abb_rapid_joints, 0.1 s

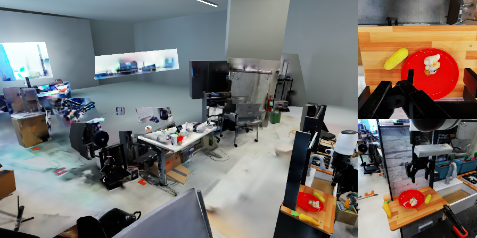R joints 4 27 12 -126 -13 152 24, 521 167 224, -1 1 -100, -5 100 1, 69. Camera 553 1550 992, 65 -69 -33, -73 -69 0
MoveAbsJ [4.1,27.2,12.5,-125.8,-13.0,151.9,23.7], vmax, fine, tool0;
g_MoveTo 68.6;

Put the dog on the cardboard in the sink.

MoveAbsJ [8.8,44.0,8.1,-112.6,-16.3,155.7,27.3], vmax, fine, tool0;
g_MoveTo 69.0;
